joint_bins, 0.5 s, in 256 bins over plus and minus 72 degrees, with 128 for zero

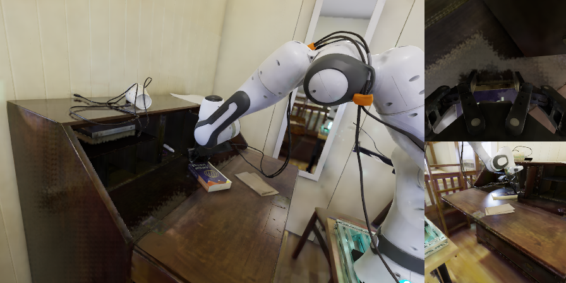R joints 14 45 -33 -101 16 154 17, 683 -237 11, 17 -29 -94, -62 -77 13, 64. Camera 341 583 428, 32 -89 -32, -91 -39 17

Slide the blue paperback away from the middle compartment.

130 122 128 119 130 130 133 186
